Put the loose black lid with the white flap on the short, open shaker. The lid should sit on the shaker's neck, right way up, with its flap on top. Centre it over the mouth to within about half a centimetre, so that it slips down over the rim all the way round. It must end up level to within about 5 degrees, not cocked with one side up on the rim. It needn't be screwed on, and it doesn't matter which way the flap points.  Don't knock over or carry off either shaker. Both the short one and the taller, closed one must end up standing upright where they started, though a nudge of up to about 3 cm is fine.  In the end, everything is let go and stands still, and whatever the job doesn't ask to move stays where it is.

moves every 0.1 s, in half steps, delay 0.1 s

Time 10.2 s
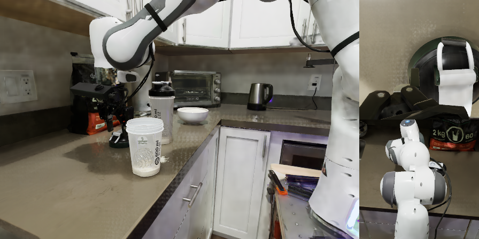C513 R449549404500599514411494546064e556436369

R491514511
R491512511
R491512511
R491510511
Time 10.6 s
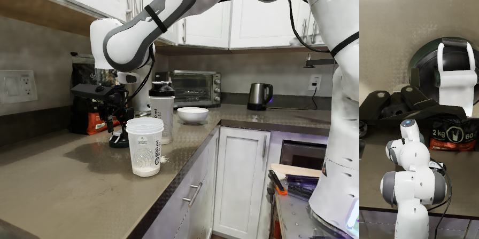C513 R449550404500599514411494545064e556436369

R490508509
R490502507
R490498503
R492496502
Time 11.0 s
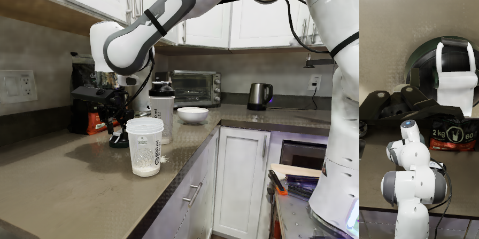C513 R449551406500599515410494544064e555437370

R496496499
hold
hold
R504500499
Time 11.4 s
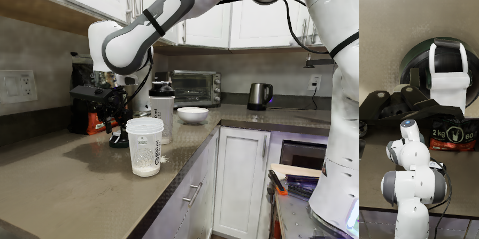C513 R448551406500599516410493543064e554437370

R506500500
R506500500
R504500499
hold
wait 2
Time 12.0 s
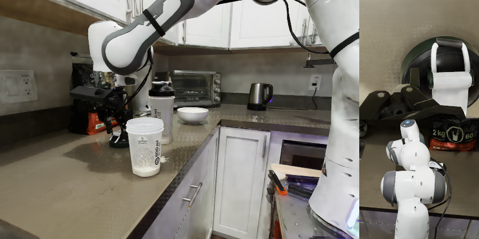C513 R448551406501599516410494544064e554437370

hold
R500498500500500500460
R500500500500500500460
R502500499500500500460
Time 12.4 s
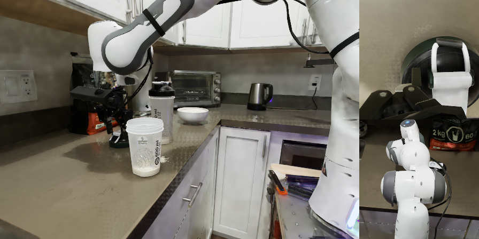C513 R448551406501599516410494544051e554437369

R502500499500500500460
R502500499500500500460
R502500499500500500460
R502500499500500500460
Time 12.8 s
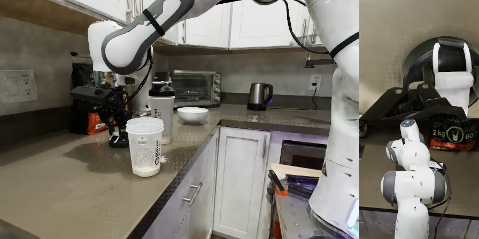C513 R448551406501599516410494544042e554437369

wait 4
R505484494
R507468489498500499490
R521438471
R532408453
R542382431
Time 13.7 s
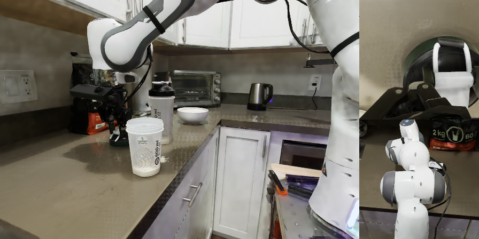C513 R449547404502599516410495543042e557435368

R556370415
R567368407
R575370407
R580380403
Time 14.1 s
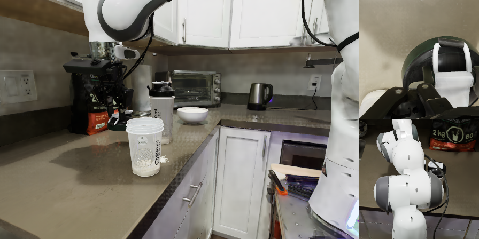C513 R454528393502599516409495542042e566428361

R583390400
R581420401
R577444402
R575464407
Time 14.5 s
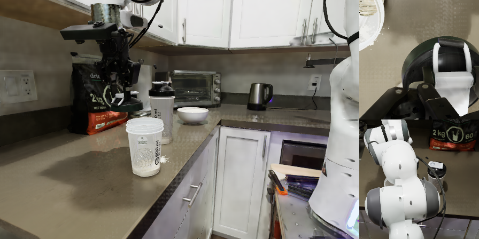C513 R463513380502599516409495542042e578422354

R573484410
R568496413
R564502421
R551504441
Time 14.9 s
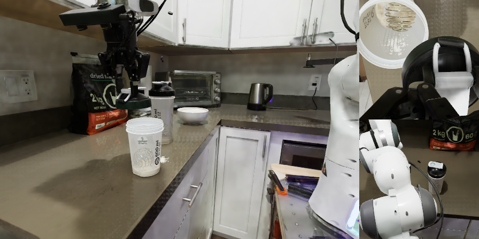C513 R470511368502599516409495542042e586419349

R544506452497506503490
R536510460497506503490
R530510462497506503490
R525510465497504505490
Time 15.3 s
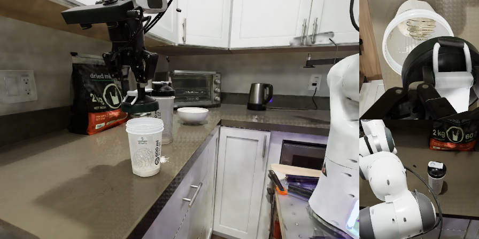C513 R475512362503599516409496542042e590418347

R522508468497504505490
R517506474496504507490
R514508477496504507490
R510512478496504507490
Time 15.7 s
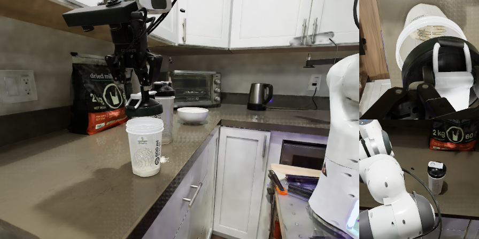C513 R477513359504599517409496542042e591418346

R510514478496504507490
R508514479496504507490
R507510481496504507490
R506504486496504507490
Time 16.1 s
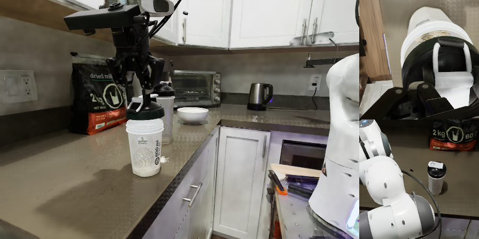C513 R478515358504599517409496542042e592418346

R505500488496504507490
R503498489496504507490
R503498489496504507490
R503500489495504506490
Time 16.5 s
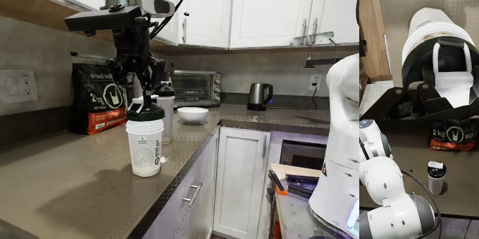C513 R478515357503599516410496543042e593418345

R503500491497504505490
R505500494
hold
hold
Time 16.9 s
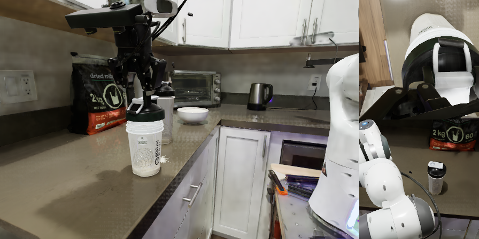C513 R479515356501599515410494544042e594417345

hold
R497500503
R497500503
hold
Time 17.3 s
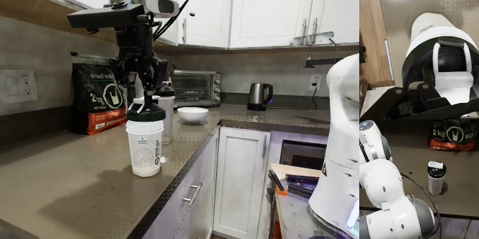C513 R479515356501599515411494544042e595417345

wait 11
R492506500495500497490
R487514500492500494490
R490520501492500494490
R492522502494500495490
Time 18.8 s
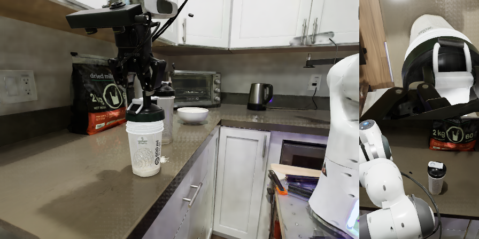C513 R478516356501599514411495545042e594417345

R498520501
R500518500
R499516498
R498516499
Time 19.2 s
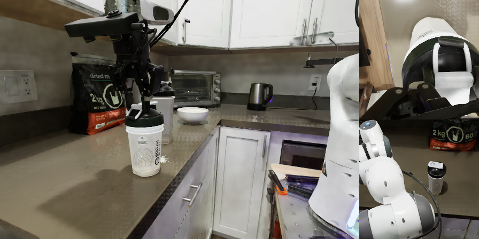C513 R478519356503599512411497545042e591418346

R500514500
R502514499
R502512499
R502512499
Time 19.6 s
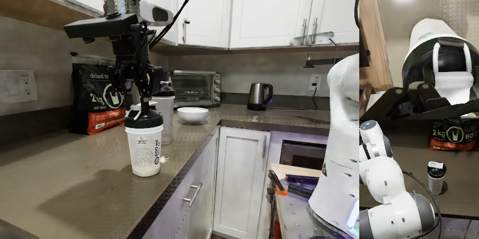C513 R477519356503599512411497545042e591418346

R502512499
R502512499
R504510499
R504510501
R504510501
R504510501498498499520
R504510501498498499520
R504510501499500498520
R502506501500500500514
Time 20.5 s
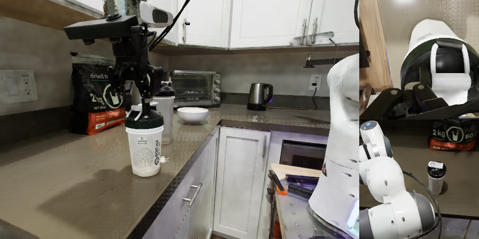C513 R478521357504599511410498545057e590418346

R502496499501500502505
R499488498
R499488498
R502490499
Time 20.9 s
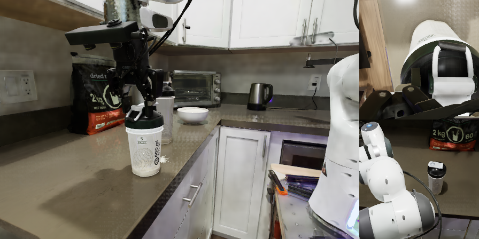C513 R477522356503599511410498544062e590418347

R502490499
R504490501
R504492501
R504496501
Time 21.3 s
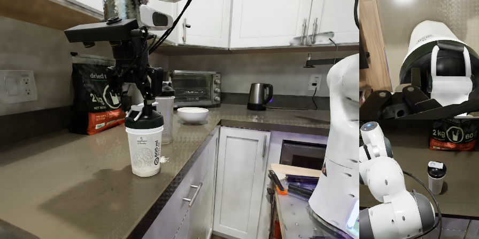C513 R477521356502599511410497544062e590418346

R506488498
R505480496
R505452494
R503430491
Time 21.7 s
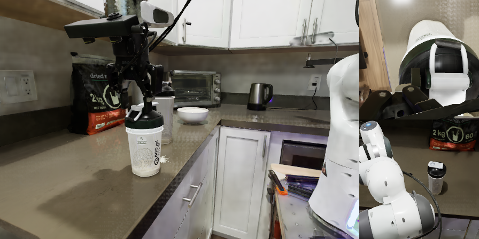C513 R477518356501599512410496544062e592418346

R500406487
R498392486
R497420490
R496452493
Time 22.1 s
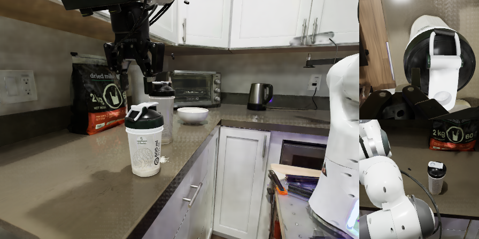C513 R478505355501599513411495545062e595417345

R497482497498500494500
R498498499498500492500
R496502499498500492500
R494500500496500495500
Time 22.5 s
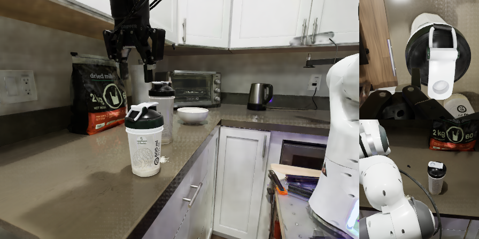C513 R478503354501599513411496545062e596417344

R491500498
R491502498
R494502500
R496502501
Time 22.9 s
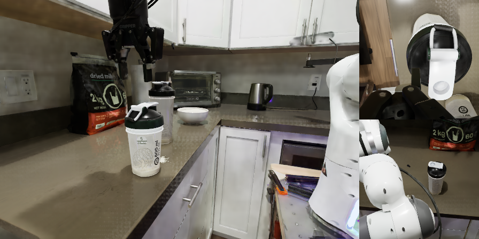C513 R477503354503599511411498545062e595417345

hold
hold
hold
hold
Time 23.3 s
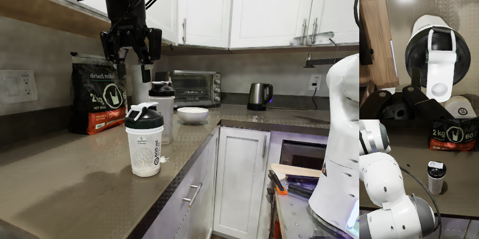C513 R477503354503599511411498545062e594417345

hold
hold
hold
hold
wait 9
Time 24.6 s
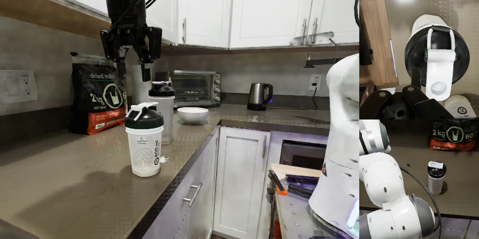C513 R477502354503599511411498545062e594417345

hold
hold
hold
hold
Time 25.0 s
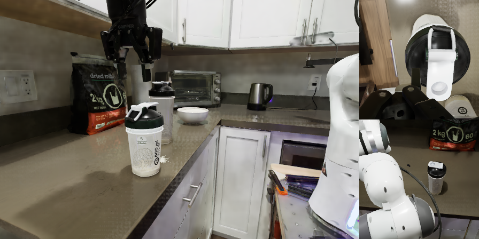C513 R477502354503599511411498545062e594417345

done
